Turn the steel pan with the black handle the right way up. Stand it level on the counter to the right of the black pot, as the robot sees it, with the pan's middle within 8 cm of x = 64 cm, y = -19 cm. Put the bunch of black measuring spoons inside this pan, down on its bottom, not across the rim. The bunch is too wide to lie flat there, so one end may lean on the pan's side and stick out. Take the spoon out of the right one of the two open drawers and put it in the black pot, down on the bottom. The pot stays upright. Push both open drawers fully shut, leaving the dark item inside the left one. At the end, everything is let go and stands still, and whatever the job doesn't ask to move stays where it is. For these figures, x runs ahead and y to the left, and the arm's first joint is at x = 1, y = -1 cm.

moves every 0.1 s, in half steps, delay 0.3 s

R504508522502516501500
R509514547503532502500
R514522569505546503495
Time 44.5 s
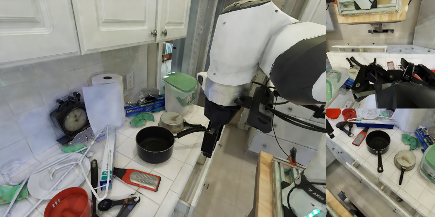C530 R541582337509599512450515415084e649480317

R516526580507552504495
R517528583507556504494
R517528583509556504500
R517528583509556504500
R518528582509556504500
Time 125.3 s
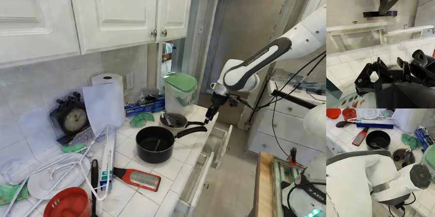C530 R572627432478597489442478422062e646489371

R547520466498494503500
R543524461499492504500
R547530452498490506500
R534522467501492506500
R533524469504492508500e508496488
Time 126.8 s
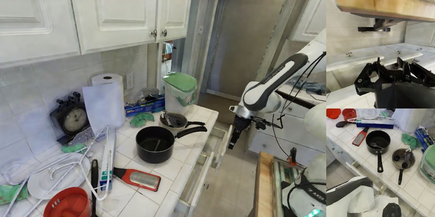C530 R600646404479594473450466421062e656491370

R487570498506496506500
R484564502506498506500
R485558512506500506500
R486554517507502504500
R486550517505502503500
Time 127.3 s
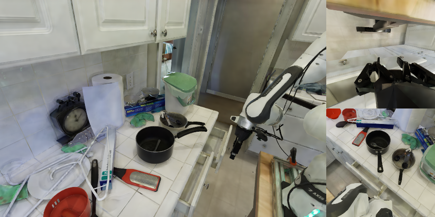C530 R602658399478593472453465419062e657498380

R486544517505502503500
R485538519
R487534520505502503500
R488530518505502503500
R488530518506502502500
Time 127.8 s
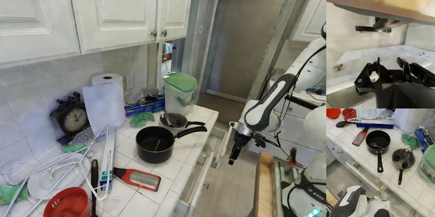C530 R602666397477593472454464419062e656504387

R489530517506502502500
R489526517
R489520517
R489514519
R489512519
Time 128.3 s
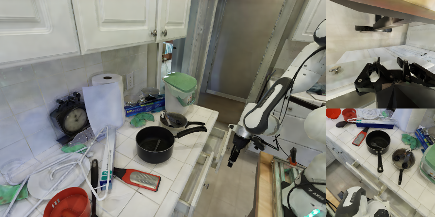C530 R601670397477593472454464419062e655507390

R492510519
R493508514
R494506508
R497504505
hold
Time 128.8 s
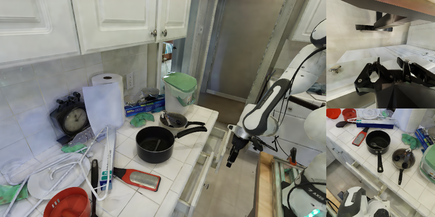C530 R601671398476594474453466418062e654508392

hold
hold
hold
R488498507502502504500
R477498513506504509500
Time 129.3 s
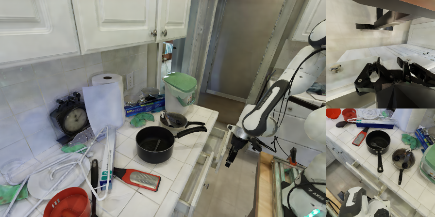C530 R600672399476594475453466418062e654510393

R465498517508506513500
R456498519509506516500
R452498518508506517500
R452498521508506520500
R449496526510506521500
R444494530512506522500
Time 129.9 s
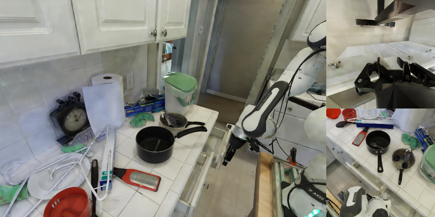C530 R596672402471594480453468418062e655512394

R440494532512506522500
R436494534513504523500
R425494541515504524500
R416492547517504526500
R407492553517504528500
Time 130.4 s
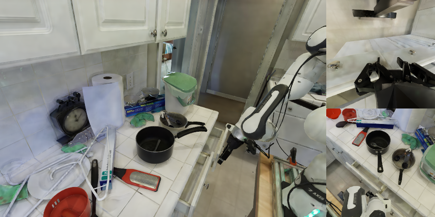C530 R590673405462592486451468419062e658517397

R403492556517504528500
R417490548515504524500
R421490546513502521500
R425490544512502518500
R432492541510500514500
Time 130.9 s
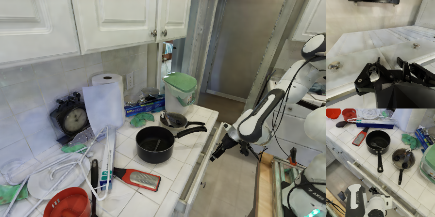C530 R580673411452588495451468419062e659524400

R436492539509498511500
R440492537507498507500
R442494536507498507500
R446494534506498506500
R448494531504500505500
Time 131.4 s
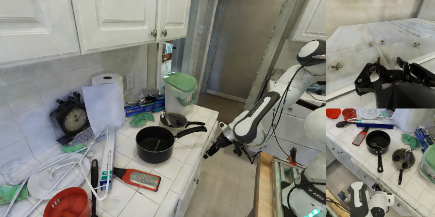C530 R572673415447585499451468419062e659530403

R452494528
R454494529
R455494528
R454494529
R456492531
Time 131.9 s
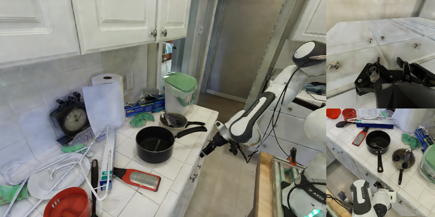C530 R568674417446584499453469417062e657531404

R456492531
R456492531
R456492531
R456492531
R456492531
R456492531
R456492531
R480486516
R506482502
R529476488
R559458472498502496506
R586440457493500488506
R588416458488498475520
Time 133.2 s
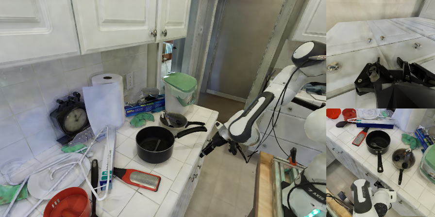C530 R568674417446584499452469418062e656530404

R584398460481494463515
R563414470484494466513
R549438477490496472500
R537464477494498479500
R527482477496500488500
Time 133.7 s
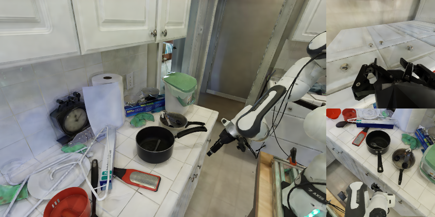C530 R577666414451587495449467420082e661520398

R519490482496500492500
R514492486496500495500
R511492491
R509492497
R508494498
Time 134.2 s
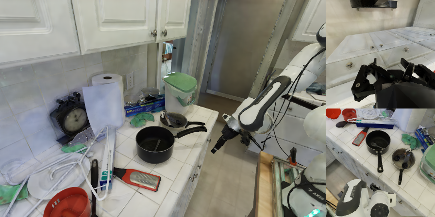C530 R581661412459591492447469421084e657509391

R506496499
hold
hold
hold
R496502502
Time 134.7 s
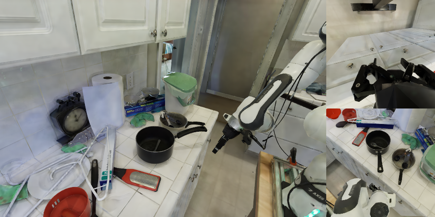C530 R582659411461592492447470421084e657507390

R496502502
R496502502
R496502502
R496502502
R496502502
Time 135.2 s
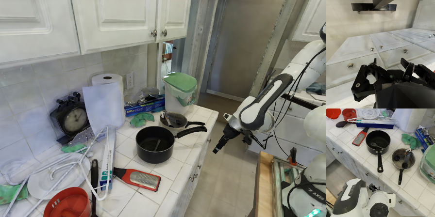C530 R583659411461592492447470421084e657506389

R496502502
R497502501
R497502501
R496502502
R498502503
R498502503
R498502503
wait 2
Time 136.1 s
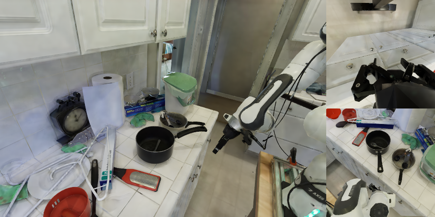C530 R583659410460591491447469421084e657507390

hold
hold
hold
hold
hold
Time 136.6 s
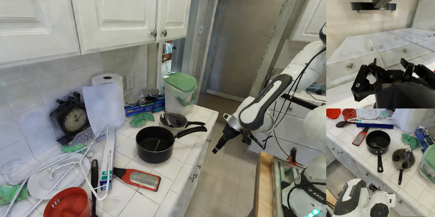C530 R582660411460591491447469421084e657507390

hold
hold
hold
hold
hold
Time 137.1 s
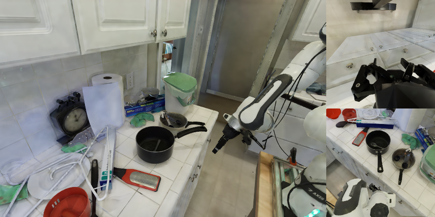C530 R582660411460591491447469421084e657507390

hold
hold
hold
hold
hold
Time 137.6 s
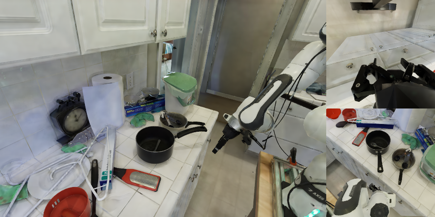C530 R582660411460591491447469421084e657507390

done
